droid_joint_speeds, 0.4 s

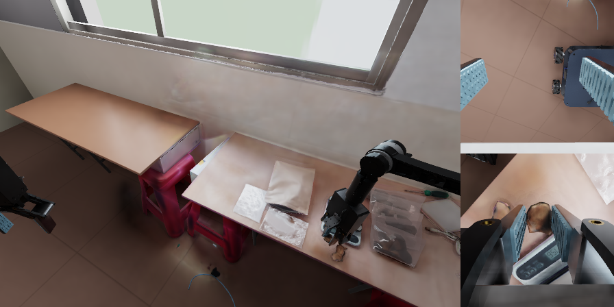R joints -18 40 -84 80 75 -75, 476 -339 54, 0 0 -100, 94 35 0, 26. L joints -22 6 -110 80 -111 152, 364 445 315, -3 1 -100, 1 -100 -1, 84. Torso joints 135. Base. Camera 107 4 764, 75 -1 -66, -1 -100 0

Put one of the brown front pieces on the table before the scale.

[-0.05, 0.02, 0.04, -0.03, -0.04, -0.02, 0.70, 0.00, 0.00, 0.00, 0.00, 0.00, 0.00, 0.00, 0.000, 0.000, 0.000, 0.000]
